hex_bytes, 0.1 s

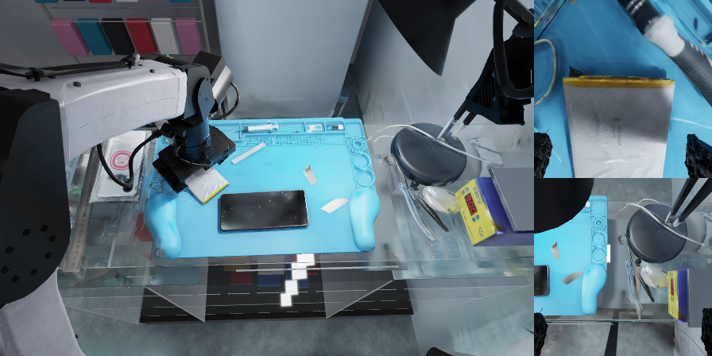R 264 244 230, -1 87 49, 100 -1 5, 94. L -122 533 306, -9 99 7, 72 2 70, 85. Camera 561, 1 87 48, 100 -2 0

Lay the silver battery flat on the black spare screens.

8008008008008008000007FE7FF80B8008008001BA
